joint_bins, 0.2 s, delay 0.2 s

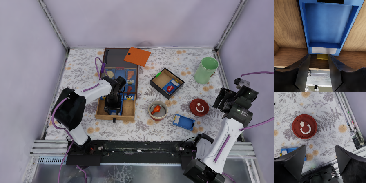R joints -36 44 53 -56 -7 -8, 175 -409 216, 63 -29 -72, -42 -91 0, 64. L joints -33 98 62 -58 0 -32, 197 162 57, -5 5 -100, -1 -100 -5, 39. Camera -174 -3 966, 49 3 -87, 1 -100 -2

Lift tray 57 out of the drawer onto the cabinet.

128 128 128 128 128 128 188 128 128 128 128 128 128 113
